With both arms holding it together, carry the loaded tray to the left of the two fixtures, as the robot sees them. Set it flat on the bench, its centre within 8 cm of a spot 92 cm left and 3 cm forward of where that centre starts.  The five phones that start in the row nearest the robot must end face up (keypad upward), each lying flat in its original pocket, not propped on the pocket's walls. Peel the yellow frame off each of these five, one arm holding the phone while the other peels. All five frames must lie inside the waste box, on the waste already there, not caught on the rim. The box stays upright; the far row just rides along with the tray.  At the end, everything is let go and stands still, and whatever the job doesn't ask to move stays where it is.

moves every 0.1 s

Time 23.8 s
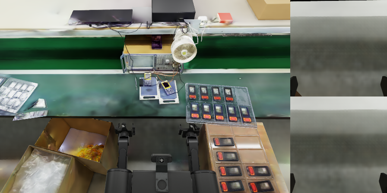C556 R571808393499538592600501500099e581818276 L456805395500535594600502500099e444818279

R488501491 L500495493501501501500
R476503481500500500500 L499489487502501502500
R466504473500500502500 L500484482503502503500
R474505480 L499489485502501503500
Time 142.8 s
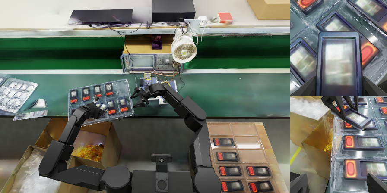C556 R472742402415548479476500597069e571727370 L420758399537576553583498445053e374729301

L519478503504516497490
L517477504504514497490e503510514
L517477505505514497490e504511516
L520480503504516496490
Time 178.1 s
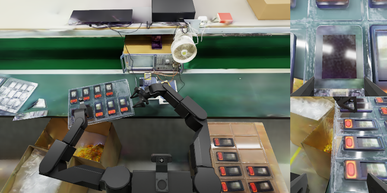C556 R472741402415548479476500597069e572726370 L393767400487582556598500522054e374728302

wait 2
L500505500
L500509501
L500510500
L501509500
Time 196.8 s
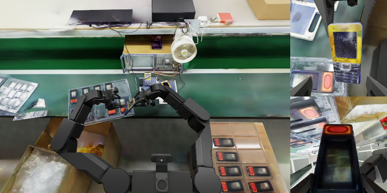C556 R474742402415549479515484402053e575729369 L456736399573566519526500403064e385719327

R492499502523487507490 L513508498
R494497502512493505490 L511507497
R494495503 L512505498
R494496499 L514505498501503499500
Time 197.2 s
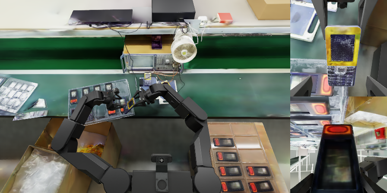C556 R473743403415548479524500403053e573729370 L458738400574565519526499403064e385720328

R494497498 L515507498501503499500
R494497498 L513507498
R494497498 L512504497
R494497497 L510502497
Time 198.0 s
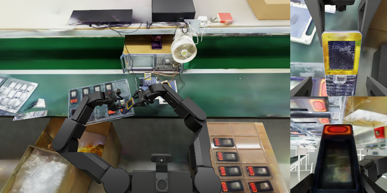C556 R472742402415548479524500403053e571729370 L460740399574565519525500403064e385721328

L506501498
L503501499
hold
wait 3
L505504502
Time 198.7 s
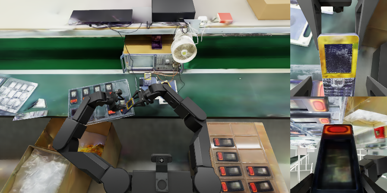C556 R472742402415548479524500403053e571729370 L462740399574565519524500403064e386722329

L510508503
L512510501
L507505499
L504503500
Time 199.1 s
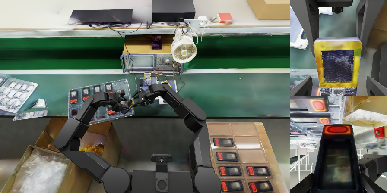C556 R472742402415548479524500403053e571729370 L465743400574565518524500403064e387723331

L504503502
L506505501
L507506501
L506505500
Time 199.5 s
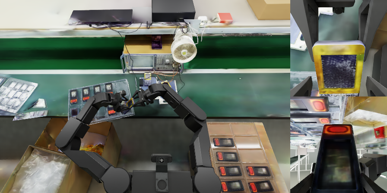C556 R472742402415548479524500403053e571729370 L467745400574565518524500403064e387723332

L505504500
L503502500
hold
hold
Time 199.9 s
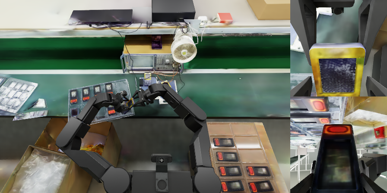C556 R472742402415548479524500403053e571729370 L468745400574565518524500403064e388724332

hold
L500500500499500500495
L500500500499500500495
L500500501500500499495
L499500501500500499495
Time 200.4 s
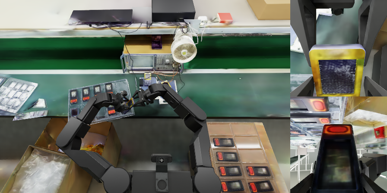C556 R472742402415548479524500403053e571729370 L468745401574564518523500403057e388724333

L499501500499500500495
L498501501499500500495
L499500500500500500495
L500500500500500500495
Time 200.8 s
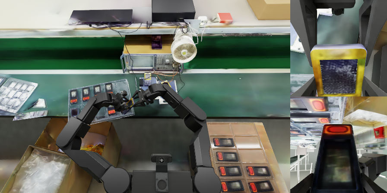C556 R472742402415548478525500403053e571729370 L468745401574564518523500403053e388724333

L500500500500500500495
L500500500500500500495
L499499500500500500509
L498499500
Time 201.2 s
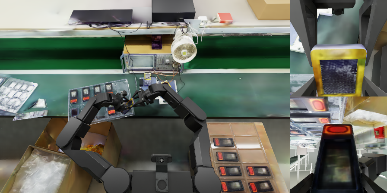C556 R472742402415548478524500403053e571729370 L468745401574564518523500403053e388724333

L497498499
L497497499
L495495499
L493494499
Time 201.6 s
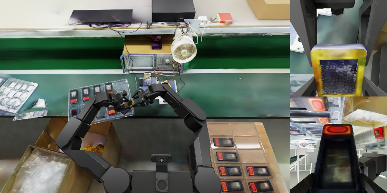C556 R472742402415548478525500403053e571729370 L468745400575564517523499403053e388724333

L486488497
L480482495
R501500503 L482484498
L489490502502497500500
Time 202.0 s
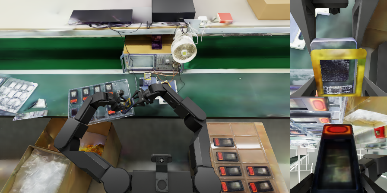C556 R472742402415548479524500403053e571729370 L464742399575564516522499402053e386722330

L494495502
L494495502
L494495502
L494495502
L494495502
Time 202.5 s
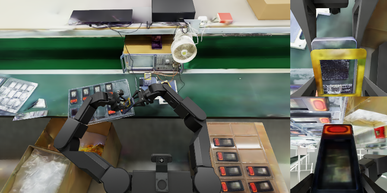C556 R472742402415548479524500403053e571729370 L464741399575564517522499402053e386722330

L496497501
L498499501
hold
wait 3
L491506490499498503500
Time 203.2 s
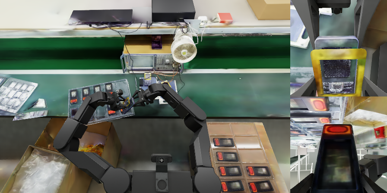C556 R472742402415548479524500403053e571729370 L462741399574564518524499403053e385722328

L481513480498496506500
L478517469497496507500
L491515477498499505500
L494517477498501506500
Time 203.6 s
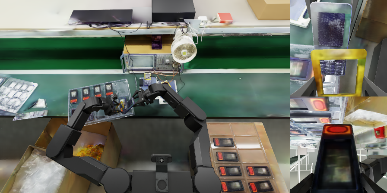C556 R472742402415548479524500403053e571729370 L453743392569569522531500405053e380721318

L488520474496499507500
L481523468496497508500
L487518478497498505500
L492519477496500505500
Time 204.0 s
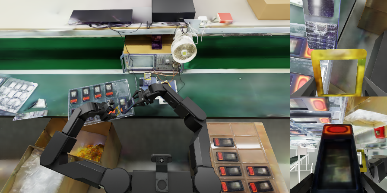C556 R472742402415548479524500403053e571729370 L446747385562574525537500407053e376720308

L489523474496499507500
L482526468495497508500
L488520476496498505500
L492519477496500505500
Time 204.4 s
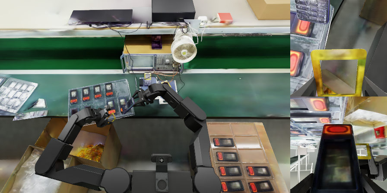C556 R472742402415548479524500403053e571729370 L439752378555579526542500409053e374720300

L488522473496499507500
L481525468495497508500
L489519477495498505500
L492518479496499505500
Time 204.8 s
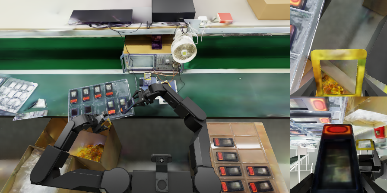C556 R472742402415548479524500403053e571729370 L431757369547584526547501411053e372719289

L488521474496499507500
L481524467495497508500
L489518476496498505500
L492518478496499504500
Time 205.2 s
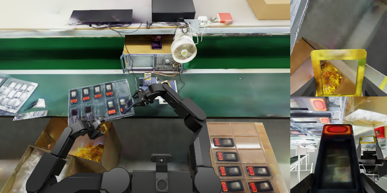C556 R472742402415548479524500403053e571729370 L424762362539588526551503414053e372718280

L487522475495498506500
L481525469494496507500
L490518478496498505500
L493520480496499504500
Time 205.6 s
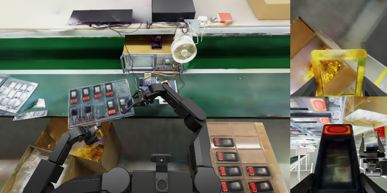C556 R472742402415548479524500403053e571729370 L416768355530592526556505417053e373716272

L487525478496499506500
L481529472493497507500
L490520480495498504500e503489491
L493522486496499503500e502490498
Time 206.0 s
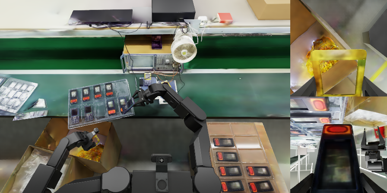C556 R472742402415548479524500403053e571729370 L409777348522595523560505420053e374714267

L487527486496499506500
L482529485496497506500
L489523487495498503500
L490525492495498502500
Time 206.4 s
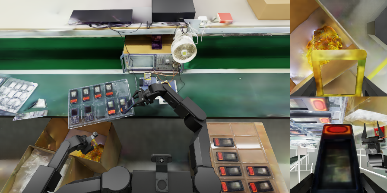C556 R472742402415548479524500403053e571729370 L403784346514596522562509422053e374712267

L485531498497497504500
L483539496495496504500
L492527497495499502500
L495528503496500502500
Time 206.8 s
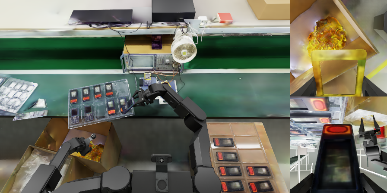C556 R472742402415548479524500403053e571729370 L396794346508597521566511425053e374713270

L492534508497499503500
L491541506495499502500
L496528503496500501500
L495527505496500502500
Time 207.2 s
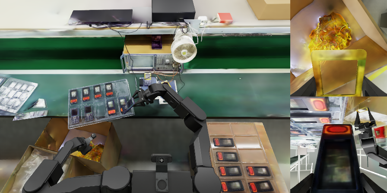C556 R472742402415548479524500403053e571729370 L392804350504598520567512427053e373716278

L494533511497500502500
L494541513496500501500
L497529506496500501500
L495527506496500502500
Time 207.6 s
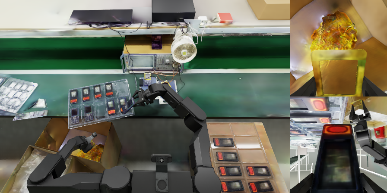C556 R472742402415548479524500403053e571729370 L389813355502598519568512428053e372720288

L495532511497500502500
L495541515497500502500
L499530507497501501500
L496528505496500502500
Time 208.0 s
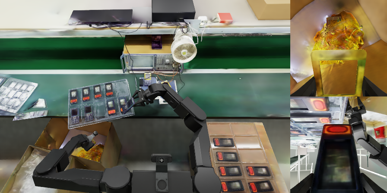C556 R472742402415548479524500403053e571729370 L387823362500598518569513429053e373725298

L495533510497500502500
L495542513497501502500
L500530506497501501500e505521520
L496529504496500502500e505521516
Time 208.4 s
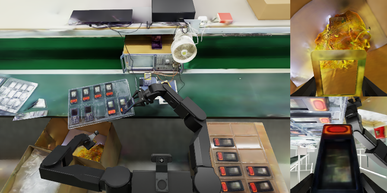C556 R472742402415548479524500403053e571729370 L385834366498599516569513429053e375732306

L495532511
L496538518499499501500
L502528510
L499529504497500502500
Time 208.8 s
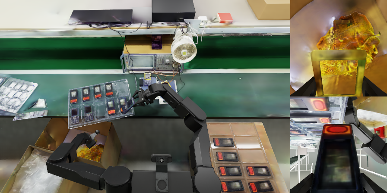C556 R472742402415548479524500403053e571729370 L384843372497599516570513430053e378738313

L497535506498500502500
L498544508497500502500
L504534501496501501500
L501532498497501502500
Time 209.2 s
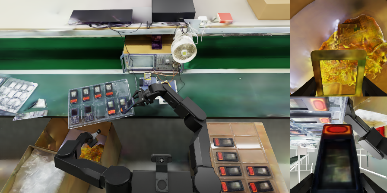C556 R472742402415548479524500403053e571729370 L382854377495599516571515431053e383747322

L499537499
L498547497496500502500
L506536497496501501500
L505533495497501501500
